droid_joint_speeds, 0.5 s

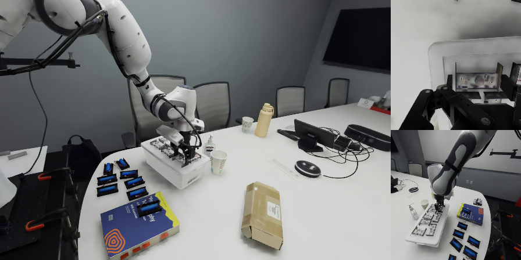R joints -1 45 4 -103 -7 149 -9, 636 40 138, -1 0 -100, -26 96 0, 76. Camera 293 -611 664, 47 76 -45, 87 -49 8

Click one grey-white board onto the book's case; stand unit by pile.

[-0.02, -0.17, -0.01, -0.15, 0.06, -0.01, 0.14, 0.66]
